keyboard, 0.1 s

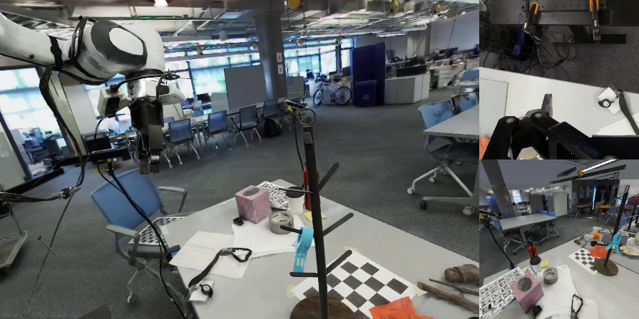R -242 169 515, -9 92 -37, -59 25 77, 87. Camera 609, -5 31 95, 99 16 0

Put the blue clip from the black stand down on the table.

> d8 f5 s3 k2 q3 l1
